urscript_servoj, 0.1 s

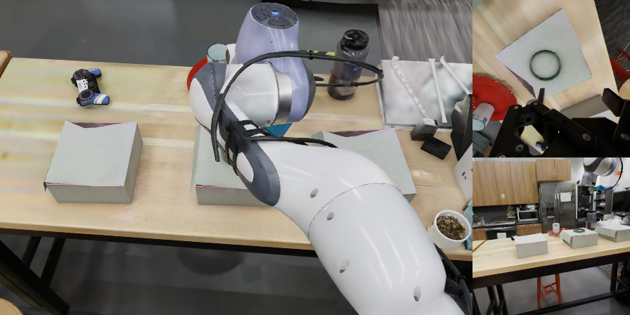R joints 0 -12 -3 -113 8 111 -44, 545 -3 230, 17 13 -98, -62 78 0, 88. Camera 5 175 941, 55 -19 -81, -32 -95 0
servoj([-0.0022, -0.2045, -0.0540, -1.9777, 0.1427, 1.9452, -0.7703])
rq_move(1)

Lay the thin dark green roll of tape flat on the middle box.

servoj([-0.0040, -0.1838, -0.0579, -1.9460, 0.1292, 1.9130, -0.7594])
